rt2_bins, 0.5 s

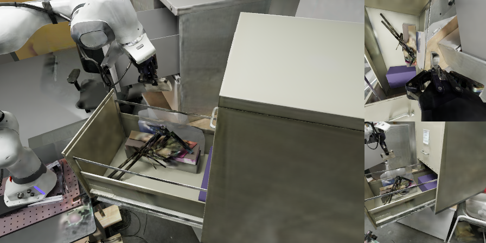R 581 -118 522, 32 11 -94, 57 77 28, 15. Camera 391 -798 1022, 28 64 -71, 91 -41 -1

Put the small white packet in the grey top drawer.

0 131 193 172 153 123 112 254
